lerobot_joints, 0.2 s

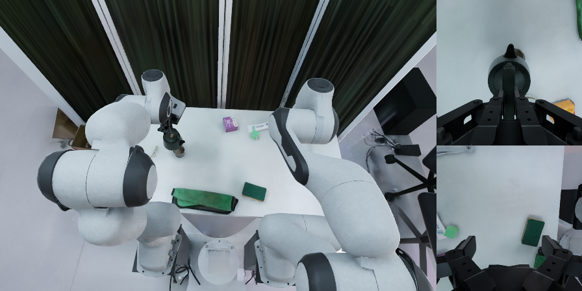R joints 1 -40 0 -153 -1 113 46, 329 -247 312, -2 -1 -100, -100 -1 2, 85. L joints 6 -12 -5 -148 -2 136 62, 431 252 206, 1 -1 -100, -97 25 -1, 10. Camera -149 6 1141, 48 2 -88, 7 -100 2
{"right_j1.pos": 1.1, "right_j2.pos": -40.0, "right_j3.pos": 0.1, "right_j4.pos": -153.5, "right_j5.pos": -0.7, "right_j6.pos": 112.6, "right_j7.pos": 45.8, "right_grip.pos": 100, "left_j1.pos": 5.8, "left_j2.pos": -12.4, "left_j3.pos": -5.2, "left_j4.pos": -147.8, "left_j5.pos": -2.5, "left_j6.pos": 135.7, "left_j7.pos": 61.9, "left_grip.pos": 12}

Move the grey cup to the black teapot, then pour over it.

{"right_j1.pos": 1.1, "right_j2.pos": -40.0, "right_j3.pos": 0.1, "right_j4.pos": -153.5, "right_j5.pos": -0.7, "right_j6.pos": 112.6, "right_j7.pos": 45.8, "right_grip.pos": 100, "left_j1.pos": 8.1, "left_j2.pos": -7.1, "left_j3.pos": -2.7, "left_j4.pos": -142.3, "left_j5.pos": -0.7, "left_j6.pos": 135.1, "left_j7.pos": 66.4, "left_grip.pos": 0}
